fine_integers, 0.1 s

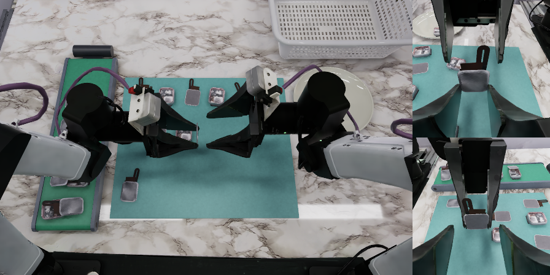R 266 -9 151, -3 100 -1, 100 3 -2, 58. L 263 30 122, 3 -100 -2, -100 -3 3, 34. Camera 7 3 704, 40 0 -92, 2 -100 1
26600,-934,15129,-12060,-12175,-11687,5844,26315,2979,12231,12546,-11828,11955,3403

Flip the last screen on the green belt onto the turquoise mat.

26698,-817,15208,-12089,-12126,-11711,5960,26507,2848,12744,12429,-11859,12185,2310
